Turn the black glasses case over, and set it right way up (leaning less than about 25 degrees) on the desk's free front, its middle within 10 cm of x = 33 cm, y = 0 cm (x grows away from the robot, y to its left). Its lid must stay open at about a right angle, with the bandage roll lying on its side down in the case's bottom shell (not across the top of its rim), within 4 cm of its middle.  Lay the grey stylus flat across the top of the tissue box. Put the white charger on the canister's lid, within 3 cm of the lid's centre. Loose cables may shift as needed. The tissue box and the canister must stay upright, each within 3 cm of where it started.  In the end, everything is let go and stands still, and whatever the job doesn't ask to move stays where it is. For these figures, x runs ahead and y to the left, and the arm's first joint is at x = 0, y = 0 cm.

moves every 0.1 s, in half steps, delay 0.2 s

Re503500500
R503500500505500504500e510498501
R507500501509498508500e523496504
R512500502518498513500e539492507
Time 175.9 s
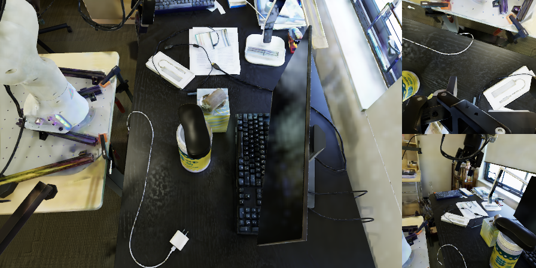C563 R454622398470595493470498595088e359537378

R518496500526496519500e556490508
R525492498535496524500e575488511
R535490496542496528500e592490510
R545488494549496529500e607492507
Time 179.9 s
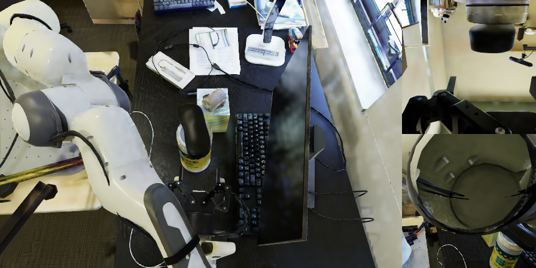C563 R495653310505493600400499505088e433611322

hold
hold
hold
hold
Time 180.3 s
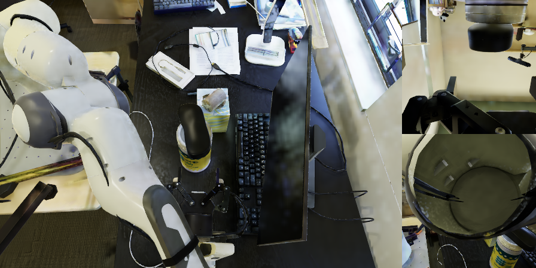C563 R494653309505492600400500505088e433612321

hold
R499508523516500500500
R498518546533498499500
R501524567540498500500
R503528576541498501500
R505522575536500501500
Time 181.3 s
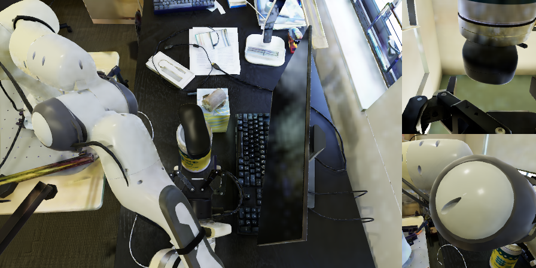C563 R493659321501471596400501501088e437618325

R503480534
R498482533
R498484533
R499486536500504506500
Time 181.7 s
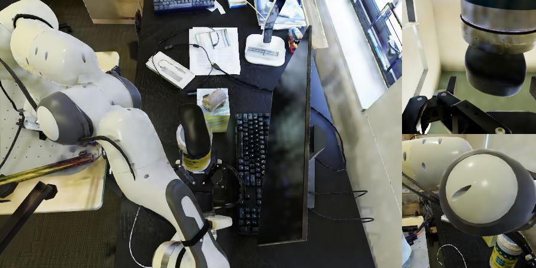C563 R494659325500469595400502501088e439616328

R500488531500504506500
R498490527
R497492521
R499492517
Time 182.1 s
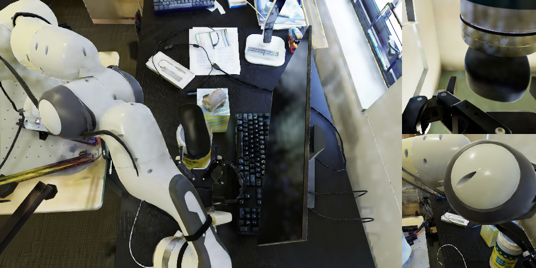C563 R494658327501468595400502501088e440614329

R499492517
R500492516
R501494514
R501498511
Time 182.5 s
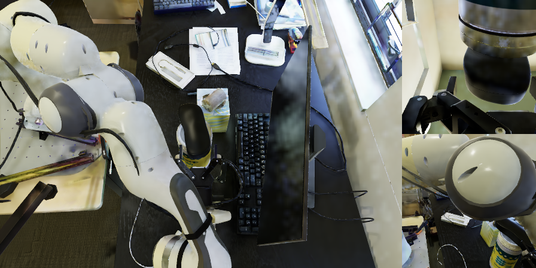C563 R494658328501468595400501501088e441612330

R500504506
R499508502
R498508499
R497506497
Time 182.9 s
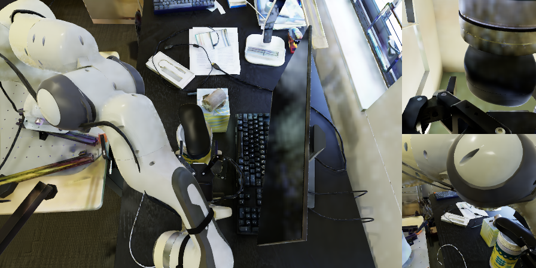C563 R494656330502469595400500502088e442609332

hold
hold
hold
hold
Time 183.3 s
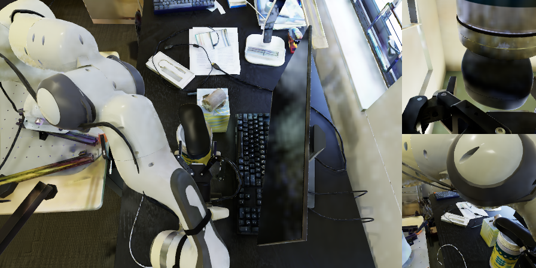C563 R494657330504469595400499503088e442609332

R503500497500498497460
R503500497500498497460
R503500497498498499460
R501500498500498500460
R500502497500498500460
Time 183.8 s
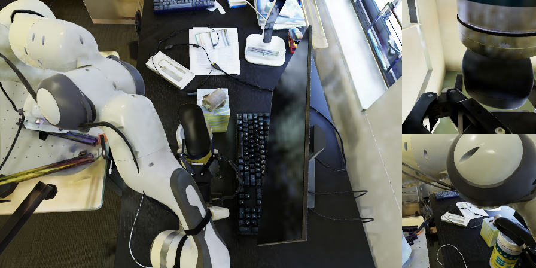C563 R494657330503469595400499503072e442609332

R500502497500498500460
R500502497500498500460
hold
R497504497
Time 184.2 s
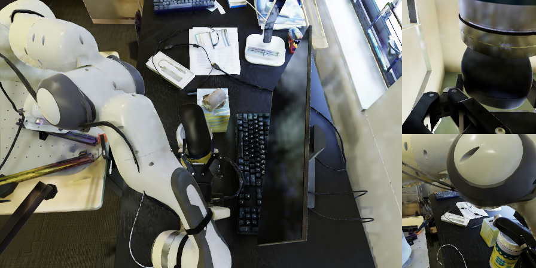C563 R494657330503469595400500503072e442609332

R497504497
R497502497
R497454497502496513490
R496406499502492523490
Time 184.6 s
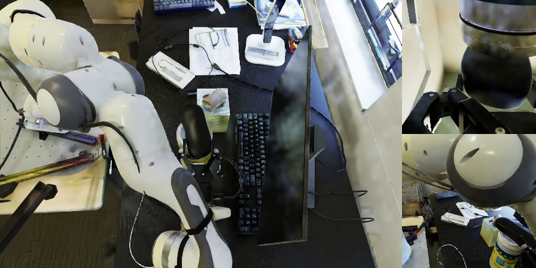C563 R494657330502470595400500503072e442609332

R497360500502490531490
R499326502501490535490
R498356506502496528490
R497402513503500518490
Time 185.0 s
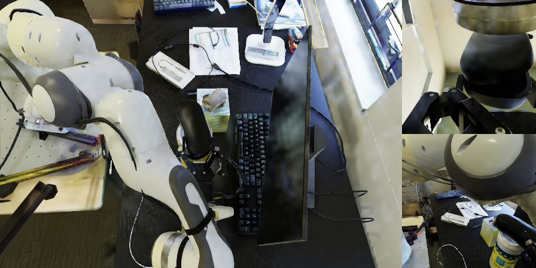C563 R494648329500469595400491497072e441605332

R497446519505504512490
R496474520508504509490
R496486520506504508490
R496484517506504505490
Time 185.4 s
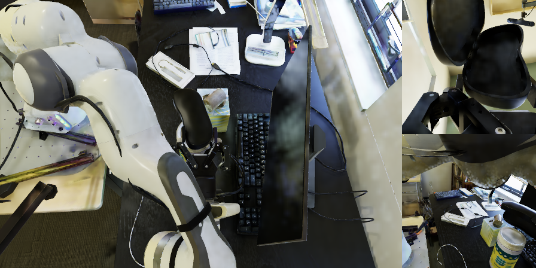C563 R495635328500471596401484495072e440595333

R497482513505504504490
R496482507
R496486502
R497494497
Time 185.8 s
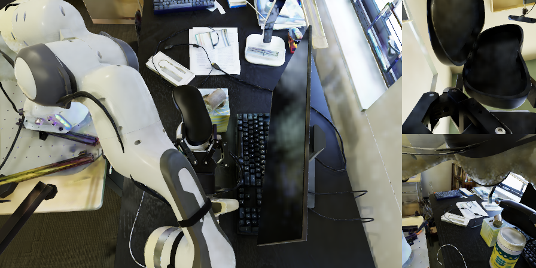C563 R494634330501470595402482495072e440594335

hold
R500504497
R501506498
R504504498
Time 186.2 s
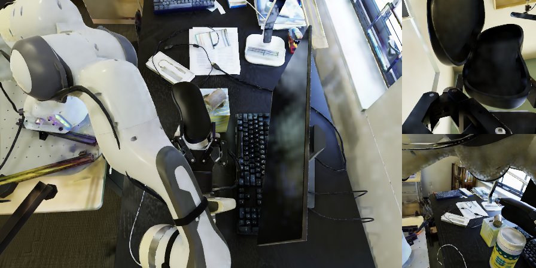C563 R494633330503469595402481497072e440591336

R504504498
R504504498
R503504500
R503504500
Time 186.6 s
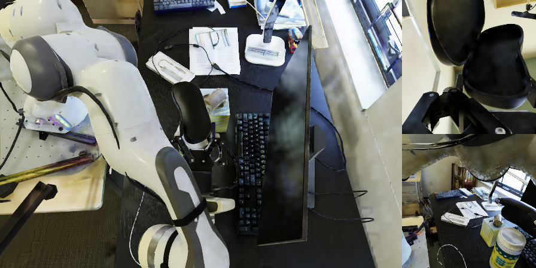C563 R494633330503469595402481497072e440591336

R501504498
R501504498
R501504498
R501504498
R501504498
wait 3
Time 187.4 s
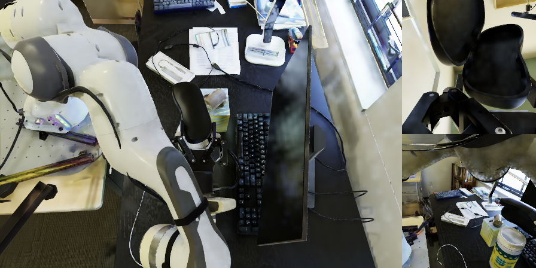C563 R494633330503469595402481497072e440592336

hold
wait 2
R498498496501488535490
R497498497502476572490
R498498499502468599490
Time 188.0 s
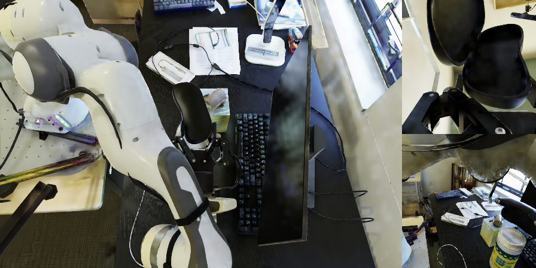C563 R494633330503469595402479496072e441592336

R498498499505464612490
R498500499504462616490
R498500499504462619490
R497500500503460620490
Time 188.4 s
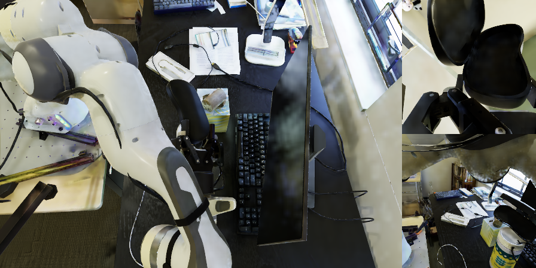C563 R494633330503469595425437481072e441592336

R497500500503460620490
R497500500501460622490
R497502500501460622490
R476512522498476598490
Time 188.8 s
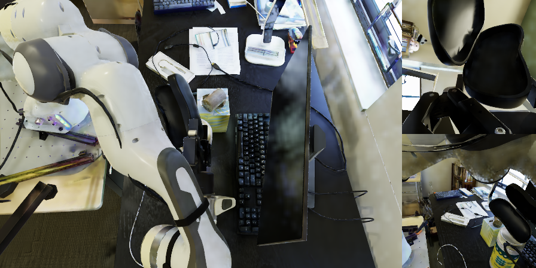C563 R495633330503468595479407469072e441593336

R458522543493490576490
R449524554491500553490
R440520570490508546490
R437516580486512544490
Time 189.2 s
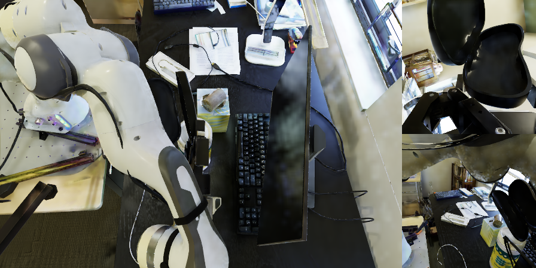C563 R492635331504470595528409470072e441591338

R441512576486514538490
R434510580484516537490
R429512584484518537490
R432512576486516532490
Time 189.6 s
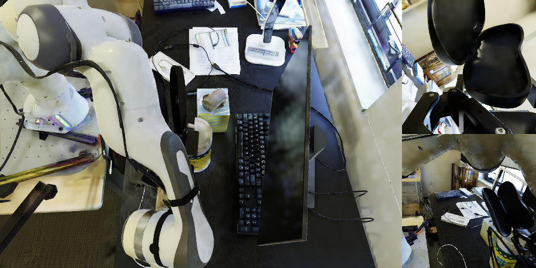C563 R485640338511476596546415474072e443585346

R431516581486516535490
R428522581484516537490
R435518573486514535490
R434524575486512535490
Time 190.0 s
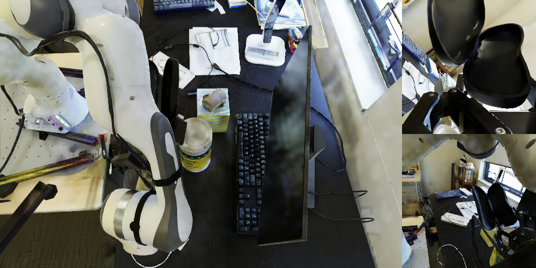C563 R477644347520485597558422476072e443577355

R434530575485512540490
R441528566486510532490
R443536564486510535490
R443544564484510537490
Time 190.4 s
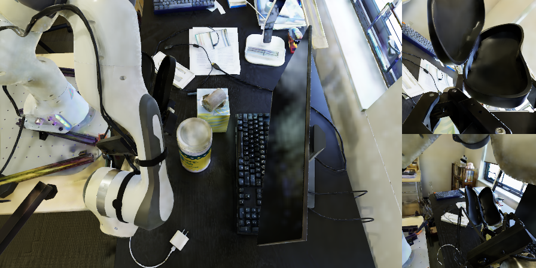C563 R470650355526495596570432478072e442571364

R448538555488508532490
R450546555487508534490
R455556553486508535490
R461552546486508532490
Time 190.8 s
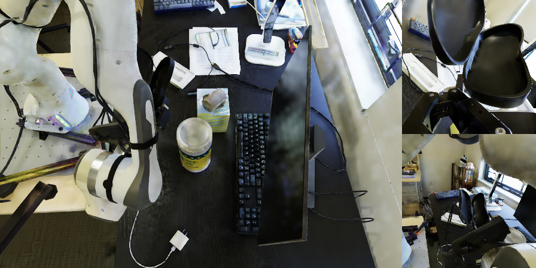C563 R464658362530506595580443479072e441568372

R467560545486510532490
R469570542486510535490
R472570536486510532490
R471580533486508532490
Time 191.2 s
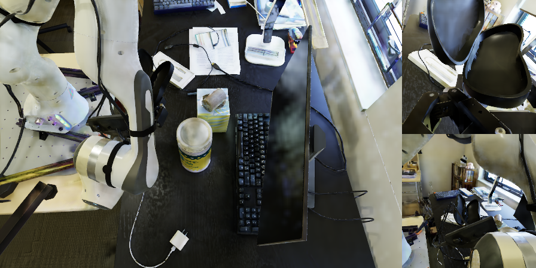C563 R460667368530516594588456480072e441567378

R473588532484506534490
R473590532486506535490
R473596532484504537490
R470598532484504537490
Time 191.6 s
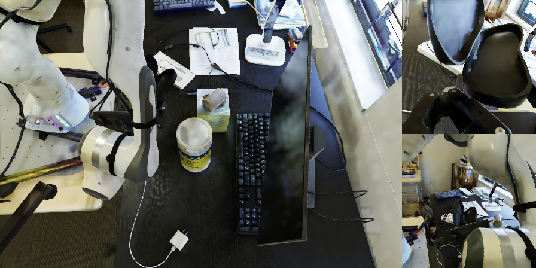C563 R459678373530526592593470478072e443570384

R470596529484502537490
R471596528484502534490
R471598525486502532490
R472594521485502530490
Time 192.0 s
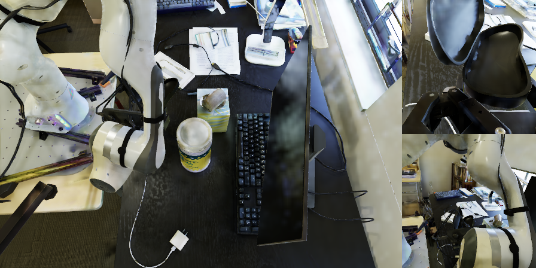C563 R458692377527536589596485477072e446576390

R473570514488502524490
R478560505490500515490
R484552497492498509490
R487548494492498506490
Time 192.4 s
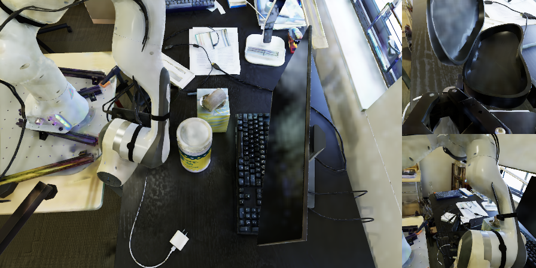C563 R456704381524542587597497475072e449583394

R488544492493498505490
R488538490495498503490
R488532490495498503490
R489528488
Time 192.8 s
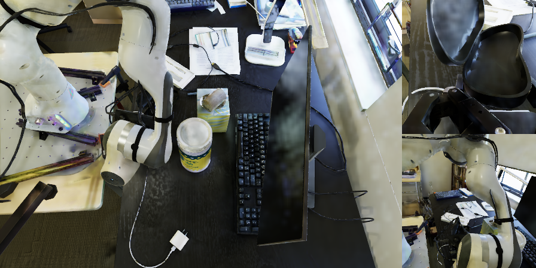C563 R455711382523544587597499475072e451587395

R489524491494498500490
R489524491494498500490
R488524492494498500490
R487518491494496500490
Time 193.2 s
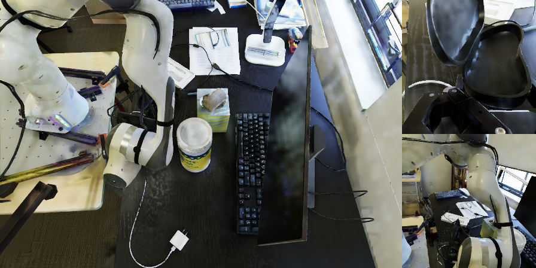C563 R455715382522544587597500475072e453591395

R488512490494496500490
R488506490494496498490
R488502490494498498490
R488502490494498498490
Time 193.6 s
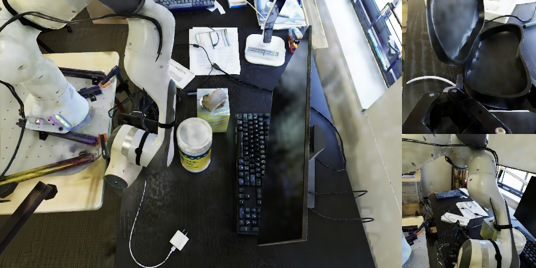C563 R455717382522544587597501475072e453593394

R487502491494498498490
R487502491494498498490
R487502494
R488500495
R490498499
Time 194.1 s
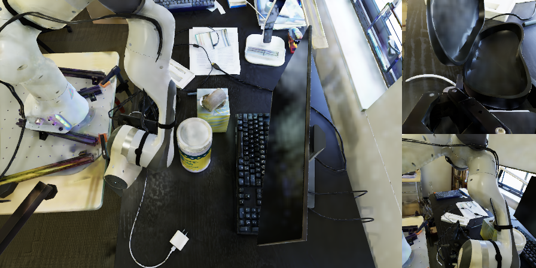C563 R455717381522545586597500475072e453593394

R492496501
R493494502
R495494503
R497494503
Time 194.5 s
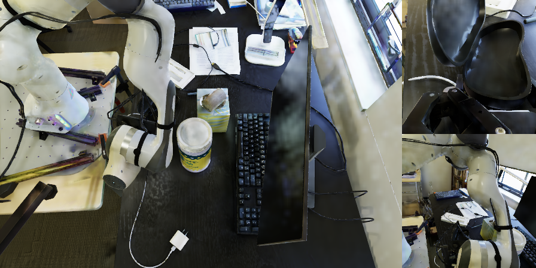C563 R454718380522547586597499475072e453592394

R502494504
R503494503
R505494504
R506494502
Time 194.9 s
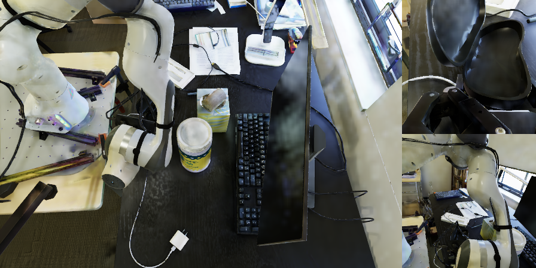C563 R453718380521547586597499476072e453592394

R506496502
R503496503
R503496503
R502498501
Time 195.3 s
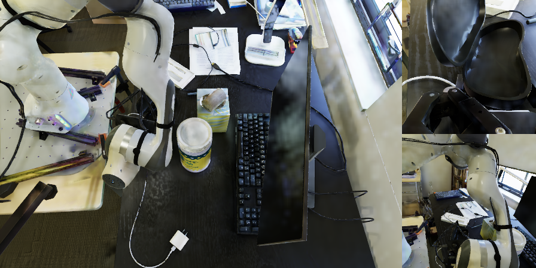C563 R454718381522547586597499476072e453591394

hold
hold
hold
hold
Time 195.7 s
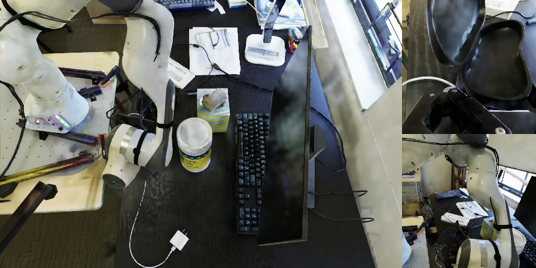C563 R454717381522547586597499476072e453591394

R500498500502500501517
R500498500502500501517
R500500500502500501517
R498502499500500503510
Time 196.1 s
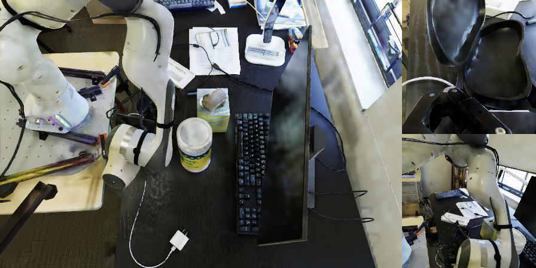C563 R454717381522546586597499476075e453591394

hold
R498504499
R500504497
R500504497
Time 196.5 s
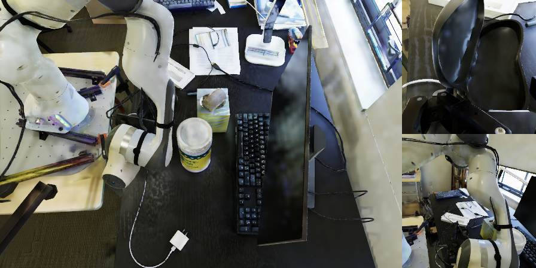C563 R454717381522546586597499476089e453591394

hold
hold
hold
R494500476493498502500
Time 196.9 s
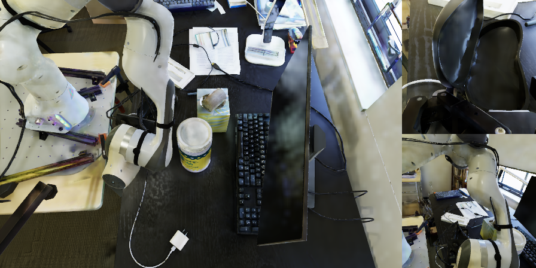C563 R454717381522546586597500476089e453591394

R488496453485498503500
R483492430478500505500
R481490421475500505500
R485466432470508511500
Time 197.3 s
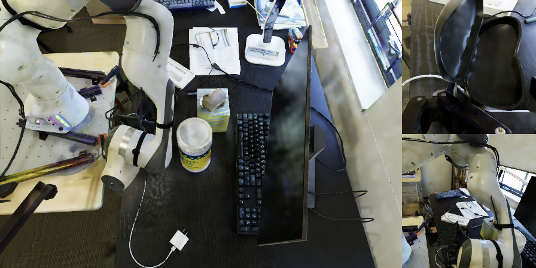C563 R453716377521549585597500476089e453591394

R490444447464514517500
R501418474459522520500
R512398502459526520500
R516386524461530522500
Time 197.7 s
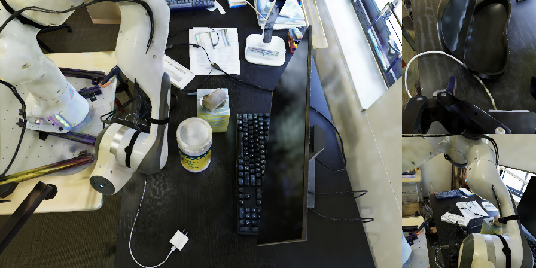C563 R451711364520563575596502472089e449586400

R513382534462530520500
R511378536462530520500
R512378532462528520500
R539392528459526523500
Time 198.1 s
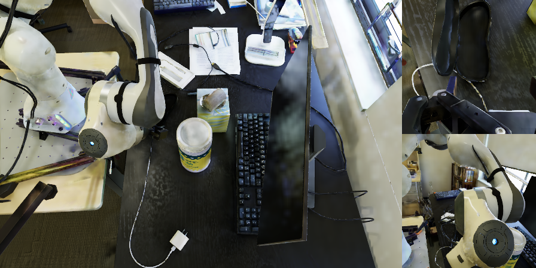C563 R455694364520580557591506459089e428572423

R568406521456526523500
R587434511456520521500
R597454501459516517500
R599468495463514516500
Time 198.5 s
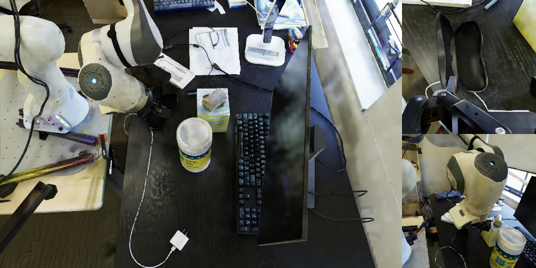C563 R462676372516591539582509444089e400571443

R578482488472510511500
R580492492475508510500
R586496495478508510500
R601496499477510512500
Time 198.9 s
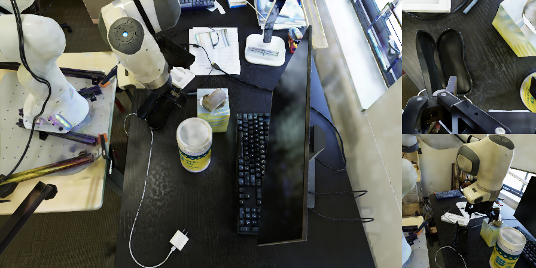C563 R473672374513596526578507438089e395580450

R586500497481506510500
R591500498481506510500
R595502499481506510500
R600502503480508512500
